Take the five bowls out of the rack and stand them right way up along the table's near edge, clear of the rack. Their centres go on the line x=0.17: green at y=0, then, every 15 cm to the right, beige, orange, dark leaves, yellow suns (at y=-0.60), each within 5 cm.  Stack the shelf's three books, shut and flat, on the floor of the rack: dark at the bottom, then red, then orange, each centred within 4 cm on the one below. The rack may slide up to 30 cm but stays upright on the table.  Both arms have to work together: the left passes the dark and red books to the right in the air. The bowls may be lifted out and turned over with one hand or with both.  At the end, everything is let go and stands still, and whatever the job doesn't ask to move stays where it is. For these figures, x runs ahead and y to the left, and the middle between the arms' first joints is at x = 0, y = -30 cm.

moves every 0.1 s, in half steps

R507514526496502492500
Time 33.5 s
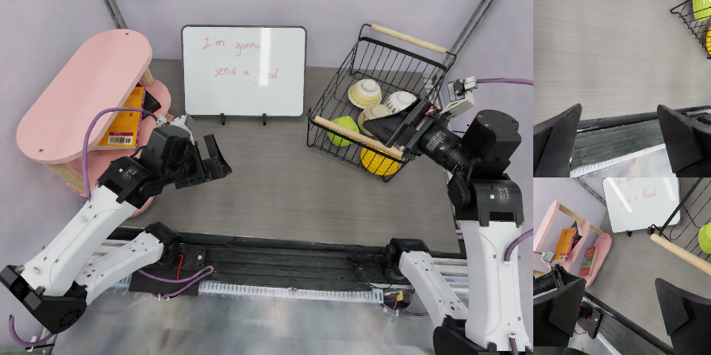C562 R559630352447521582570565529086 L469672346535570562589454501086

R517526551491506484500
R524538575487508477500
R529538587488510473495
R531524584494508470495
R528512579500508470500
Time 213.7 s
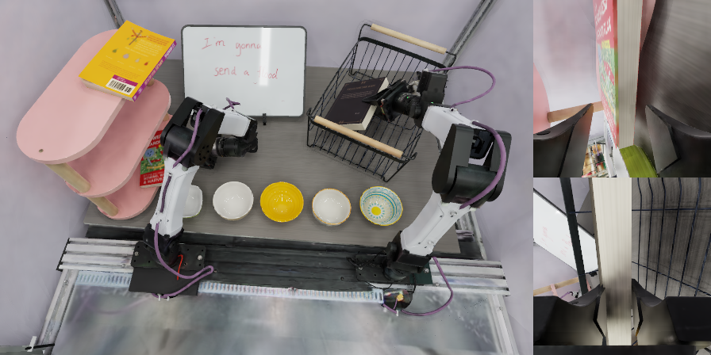C562 R579685416459553574551581471024 L436709379409534523536593505059

L496504496
L498502498
L498504498
L498504498
L498504498
hold
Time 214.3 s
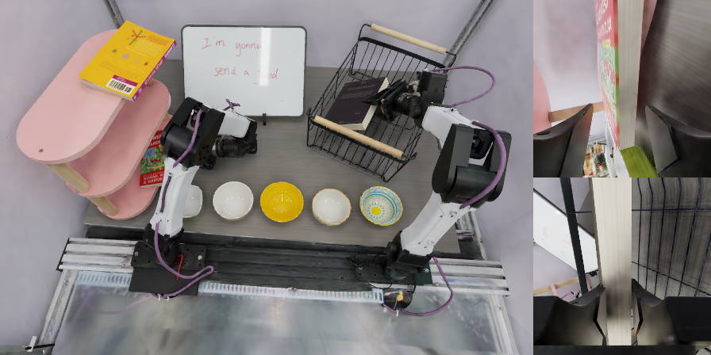C562 R579685416459553574551581471024 L435709378409533523535594504059

hold
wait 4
R502522502 L486504503
R504544504 L470504506
R504564504 L456506508500502498500
R504586504 L453500515502504496500
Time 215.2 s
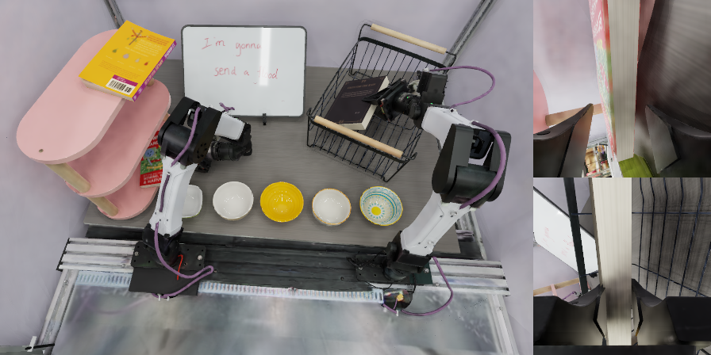C562 R579686416459551576552581473024 L430712377408533521534594501059

R502586500 L471490520506506494500
R502574498494498502490 L493480524510508493500
R508564494490500493540 L508478528512508493500
R516562493489500483540 L509478520510506495500
R521574489480500471540 L507478514508504496500
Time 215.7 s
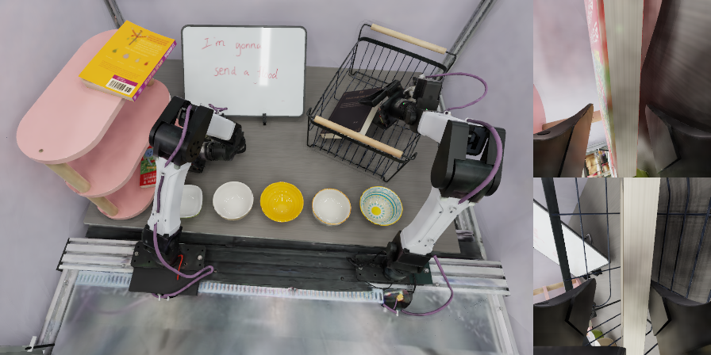C562 R580692416460553575554580473062 L426713378409534522535594501058

R527586484472502459526 L507478512508504496500
R537586478468502456522 L507480510508502498500
R539586474466502456515 L504486506
R538574466464502462500 L504496502
R538558462466502466500
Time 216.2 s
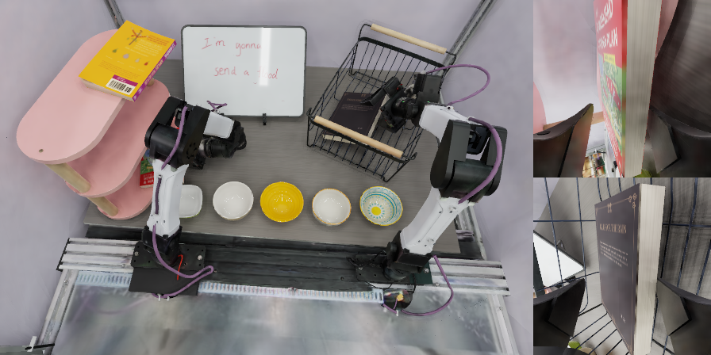C562 R586696415474565571568564466086 L426710379409534524536593504058

R526536465471500478500
R518522469477500487500
R510514469480500493500
R510514469482500495500
R506514472484500497500
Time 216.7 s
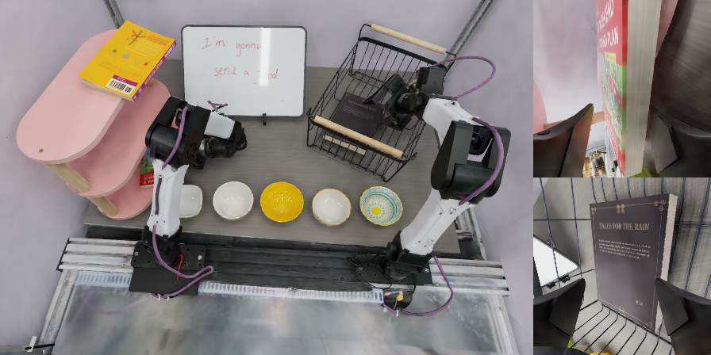C562 R588692414477569568572560465086 L427710379409534525536593504058

R507516474484500497500
R507518474484500499500
R509518475484500499500
R509516475484500501500
R509522475484500501500 L500504500
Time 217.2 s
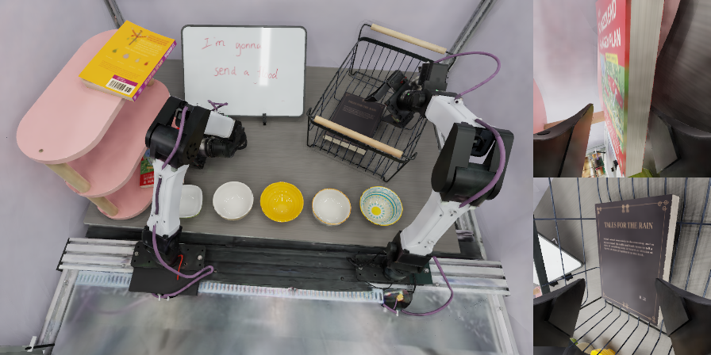C562 R588689414477569568572560464086 L427710379409534525536593505058

R507526478486500501500
R505532478486500499500
R505534478484500499500
R505536478484500499500
R505536478484500499500
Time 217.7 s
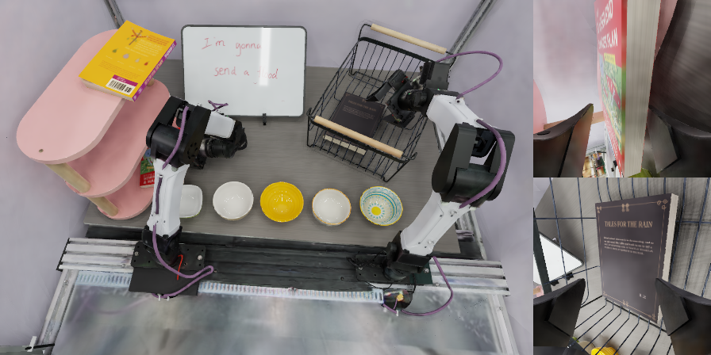C562 R588689413476570568572559464086 L427710379409534524536593504058

R505532482486500499500
R505528486490500499500
R503524490492500500500
R504520496
R502520496
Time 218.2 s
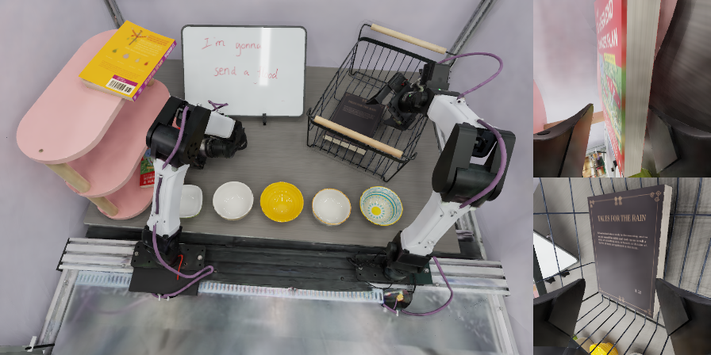C562 R589690411476572565572558462086 L427710379409534524536593504058

R500518498
R500516498
R500512498
R500506498
hold
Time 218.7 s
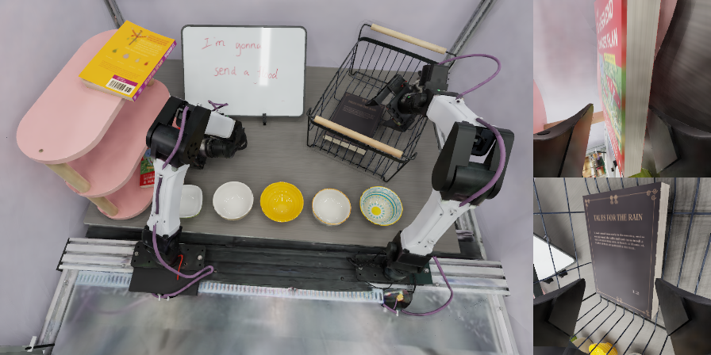C562 R589692411476573564572557461086 L427710379409534524536593504058

hold
hold
hold
hold
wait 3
R476478497500492506500 L500496500498500502487
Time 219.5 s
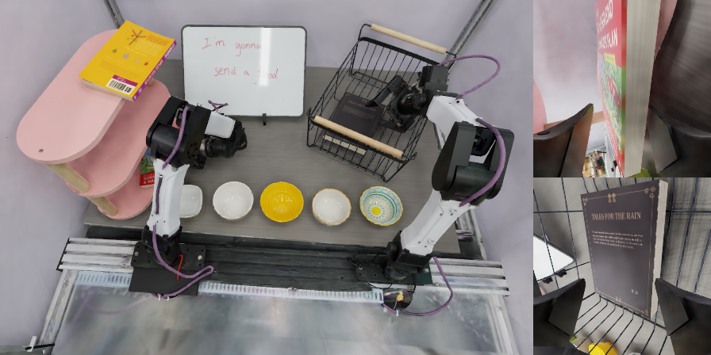C562 R589693411476574563572557461086 L427710379409534524536593504057

R453458491501482510500 L502490500498500506487
R435442486501476516500 L504486500499500510491
R423422484501470518496 L504482500499500512488
R411404485503464522500 L502478498501500514488
R407400481505464522500 L500472498501500516491
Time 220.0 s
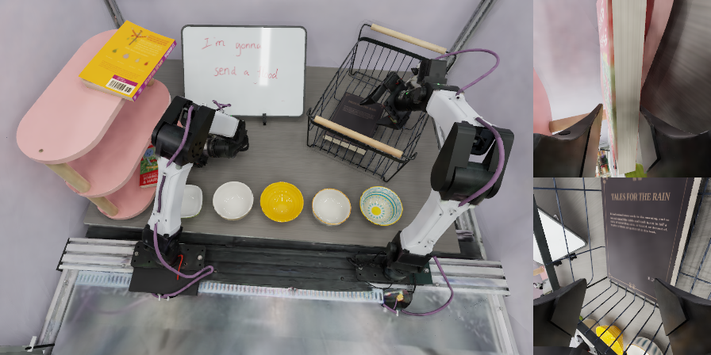C562 R581686409463572559571563468083 L428710380408531523532595503035

R408402475503462522500 L500470498501500516487
R408406467501464524500 L500470498501502518488
R410404465501464524500 L500470498501502518491
R410404463501464524495 L498474498501502514476
R409404457499462524495 L498478498501502510476
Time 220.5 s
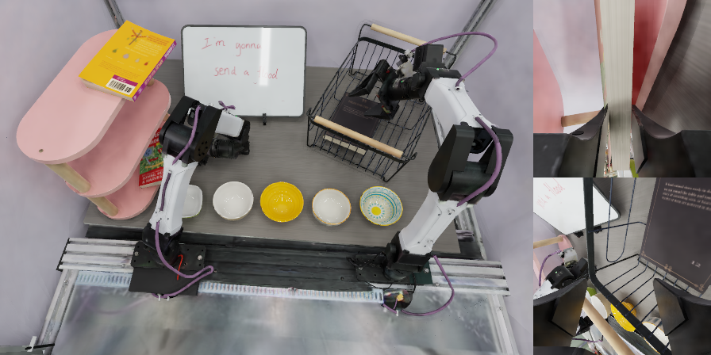C562 R569675406447567552568570479082 L428707380406523524525597502021

R411404457499462524500 L498484498502500504479
R403398447498458528500 L514452493502500502480
R395396440496454530500 L529418488502502502480
R396404436492456531495 L537410484502512498490
R402410435492458531495 L537414476500520494490
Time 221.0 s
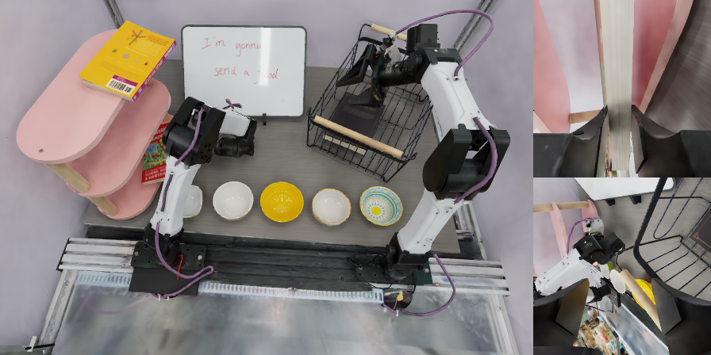C562 R552657400427557538560580495075 L433701380407522529524597503020

R414418437490462529500 L526422470499524490490
R422420436490462529500 L518436469499526488490
R424418438492462529500 L519456473499530486490
R426418436491464527500 L519470479499530486490
R426416432491464527495 L521476483499534486490
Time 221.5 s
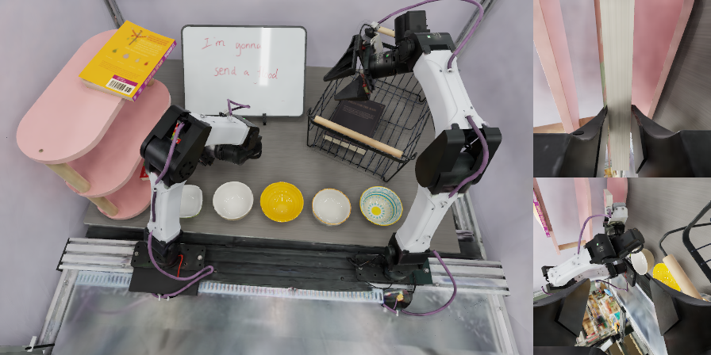C562 R540645393415547522549587503073 L438692375415528545531595499020

R428414430490464529495 L523474487501534486490
R432414430490464529500 L523476489503534486490
R432416430490464529500 L526472491505534486490
R434414428488464529500 L526472493507536488490
R436416427488464529500 L526472493507536488490
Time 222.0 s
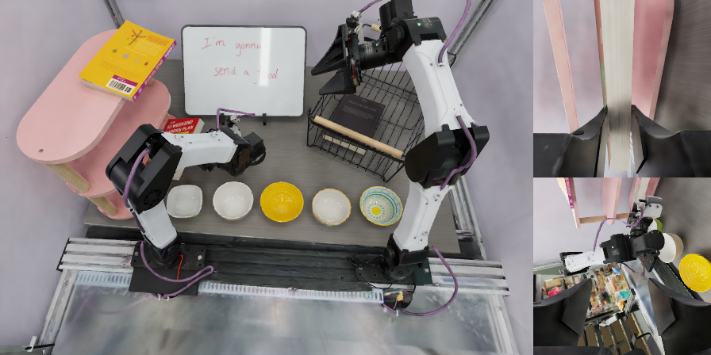C562 R529633385407536505536593509069 L443688372429533562537593492020

R455434440489472523500 L530466492511540487490
R473456453491480517500 L534460494513546487490
R488472465491488511500 L536456492515550487490
R490478472492490508500 L538450494519552485490
R491480476494492506500 L540446498521552485490
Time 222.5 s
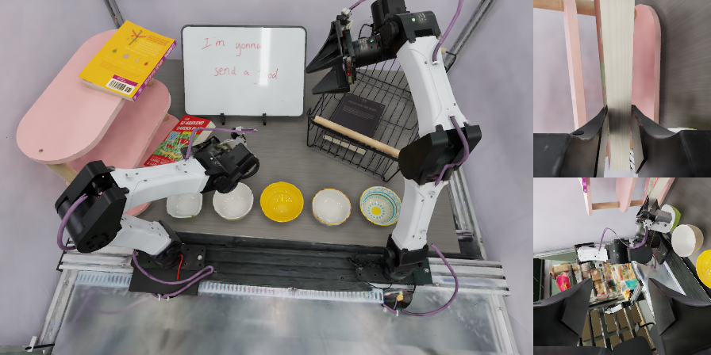C562 R525628381405531497530595509069 L447682367452534581539591485020

R491480478496492506500 L542446500521552487490
R491482480496494506500 L542444502523554487490
R493486484498494504500 L544442502523554487490
R496492492 L548440501525554487490
R500496496 L552434503527556486490
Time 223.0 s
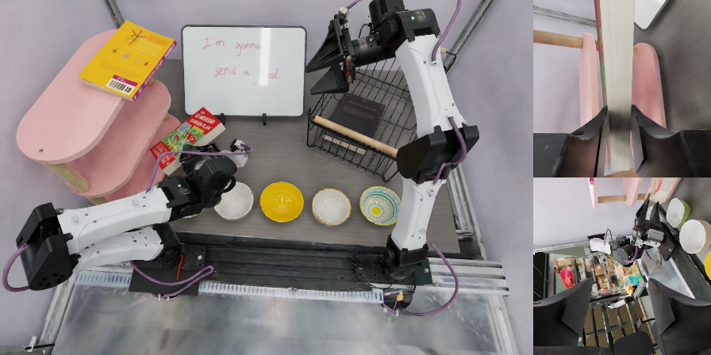C562 R524625379404528493527596509069 L452674365481527595537591482020

L556436503527556486490
R500504502 L558436503529558486490
R500504502 L562432503529560486490
R500504502 L568432500531562486490
R500504502 L570428500533564486490
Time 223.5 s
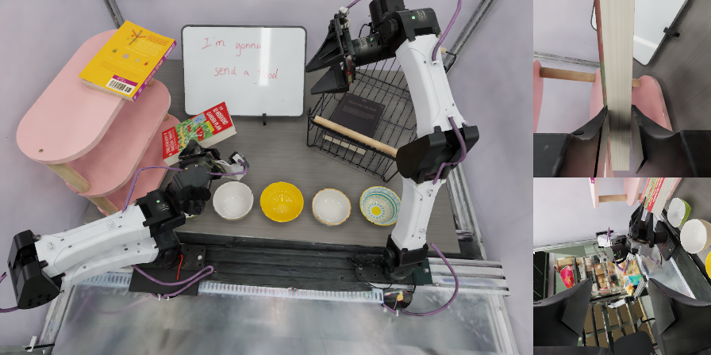C562 R524625379404527493527596509069 L458667364511518598532593480020

R500504502 L572426500535564486490
R500504502 L574422498537564484490
R500504502 L574416498539564484490
R500504502 L576410496541566482490
R500504502 L578404492545568481490
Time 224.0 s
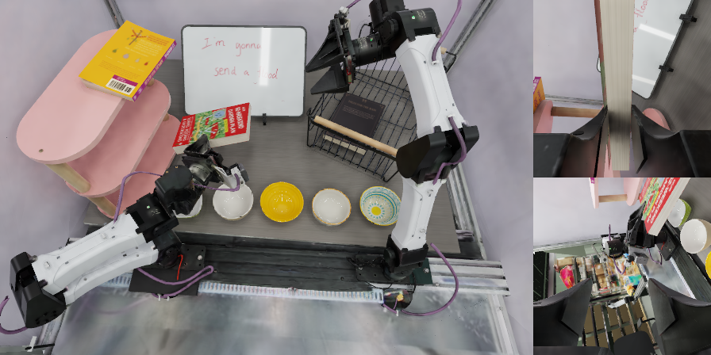C562 R524625379404527493527596509069 L466664364539511591524595479020

R500504502 L579398488547568479490
R500504502 L583390483551570479490
L585384479553572479490
L583378475557572481490
L581374472559574481490
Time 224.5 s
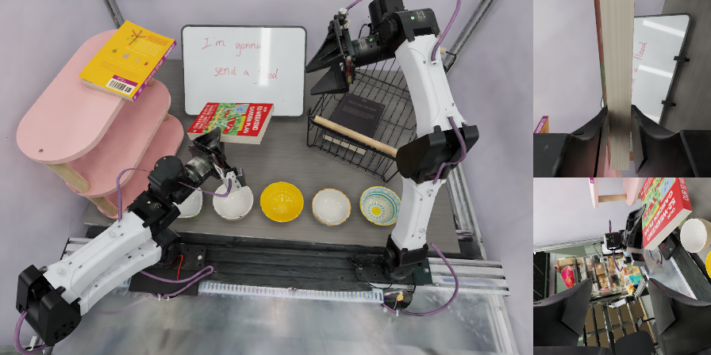C562 R524625379404528493527596508069 L476660366564503577520596479020

L580370466563574480490
L576364460567574480490
L560368455561560481490
L553362451565558480490
L537366450561544481490
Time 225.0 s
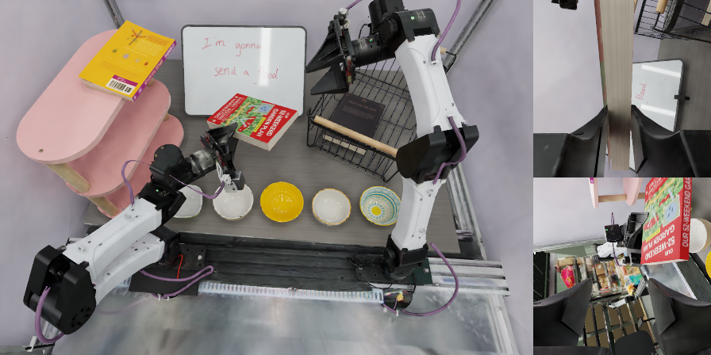C562 R524625379404528493527596508069 L486657367584495554518597482020

L536364456561544481490
L534366458561544481490
L530362462561542481490
L522370461557534481490
L516376457555532483490
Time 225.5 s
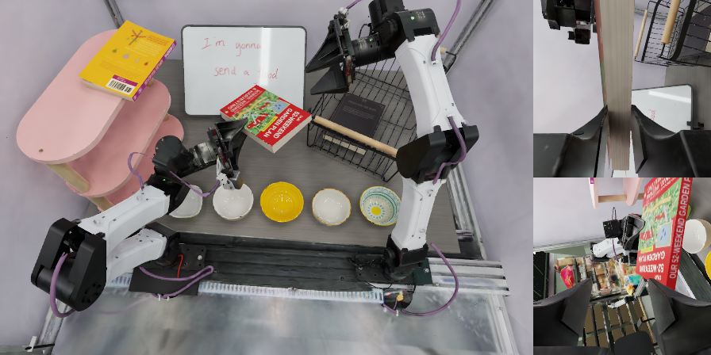C562 R524625379404528493527596508069 L492652366592488537518598488020

L514380455553530483490
L512390461549528485490
L512398463547528485490
L510404463545526487490
L510406463545526487490
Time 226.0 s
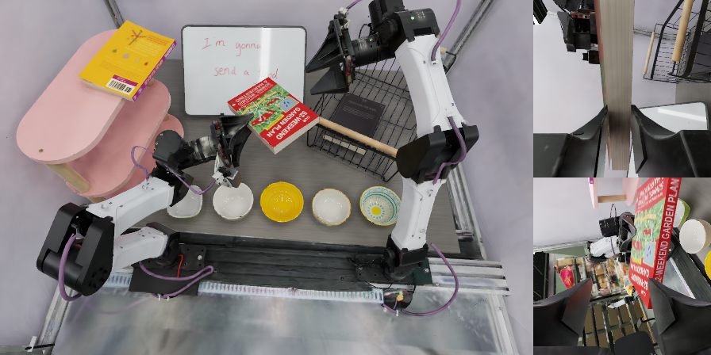C562 R524626379404528493527596508069 L495646365595483525519598493020

L504410464543520488490
L498416464539516488490
L492424466535510488490
L492428468533508488490
L490432472533506488490
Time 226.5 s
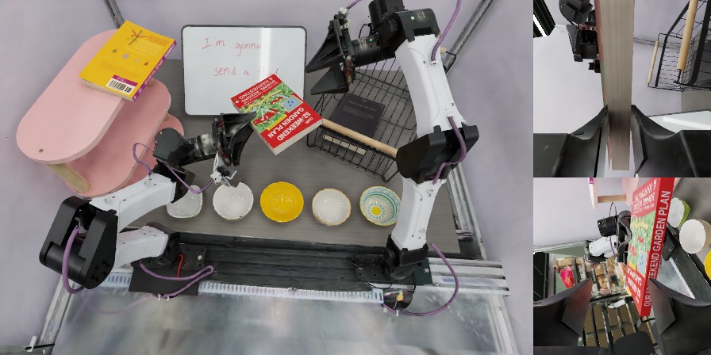C562 R524626379404528493527596508069 L497644364596481520520598496020

L490432472534506490490
L491436474532506490490
L493446478526504491490
L493460480520502493490
L495472486514500493490
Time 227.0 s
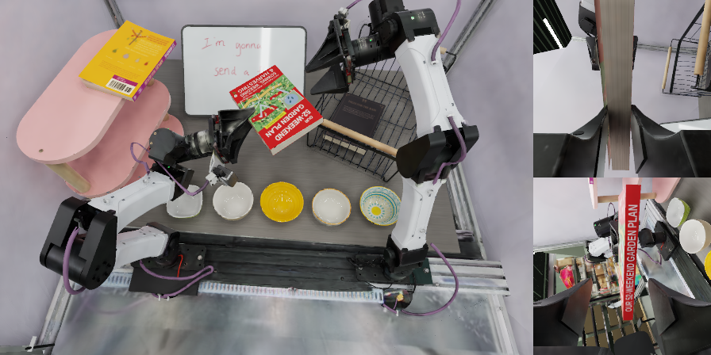C562 R524626379404528493527596508069 L496638362596476514523597505020

L496482492510500495490
L498492498
hold
L500508506
L500510508494498502490
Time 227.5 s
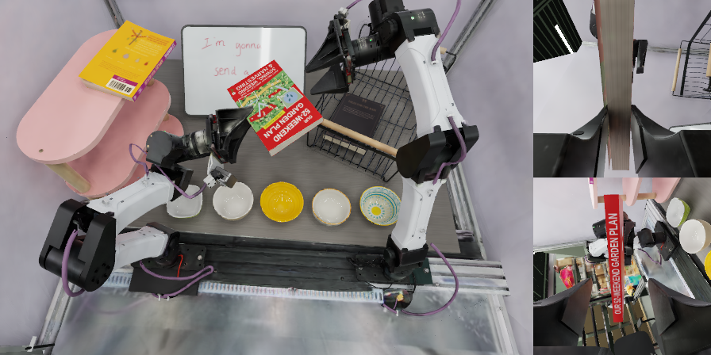C562 R524626379404528493527596508069 L496634360595473512526596511020

L500510508494498502490
L500510508494498502490
L500510508494498502490
L500508506
L500506506
L500502504
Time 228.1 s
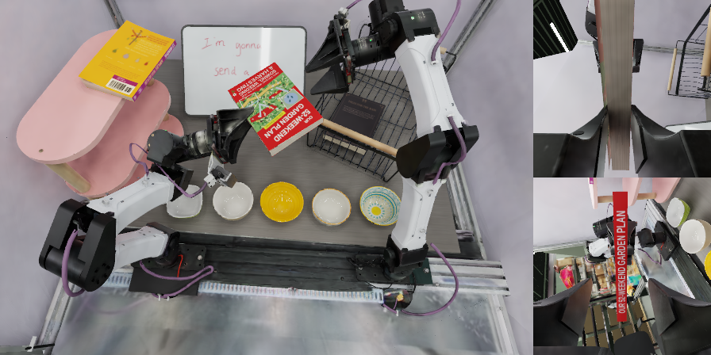C562 R524626379404528493527596508069 L496636361596474513525597508020

hold
L498496502
L498494500
L498494500
L498494500
L498494500
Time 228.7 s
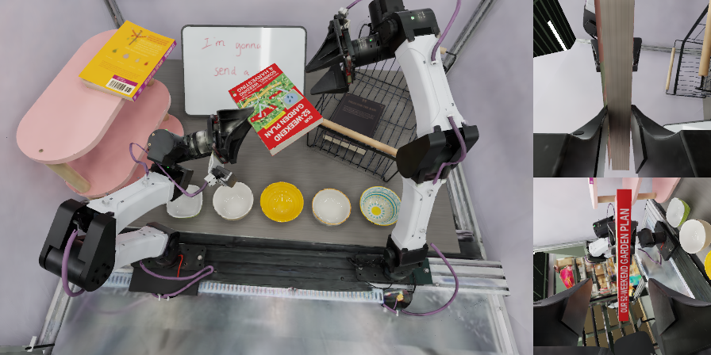C562 R524626379404528493527596508069 L496636361596475514524597507020

L498494498
L500494498
L500494498
R475510487 L500494498
R450518473498502500500 L500496498
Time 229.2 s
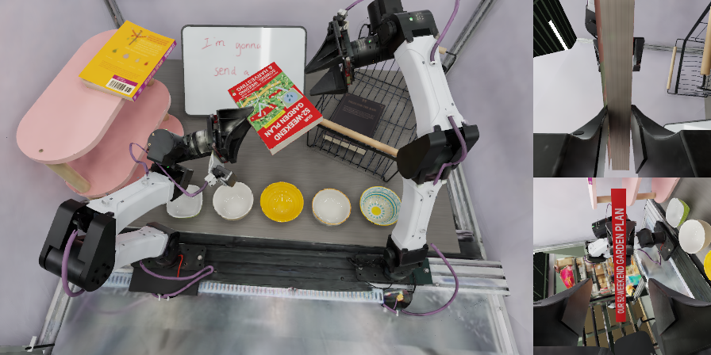C562 R523628378404528492528596506069 L496636361596475514525597508020

R450512473
R440492469510504503500
R439482477516506505500
R451492485510508503500
R462490494508506504477
